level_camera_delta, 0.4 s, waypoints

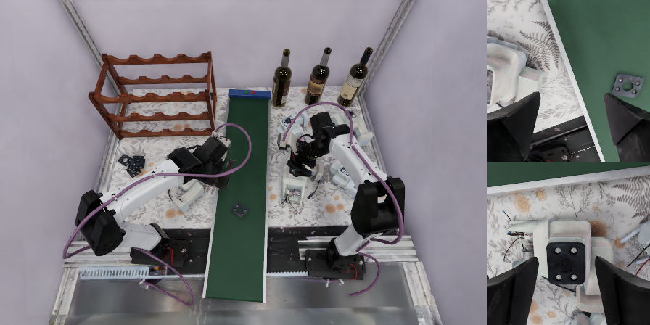R 187 858 458, -56 83 9, 18 1 98, 66. L -104 840 399, 20 88 43, 92 -2 -39, 75. Camera 987, 0 88 48, 100 0 0

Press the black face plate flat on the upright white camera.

R500489499501500500500 L377486555506480500501
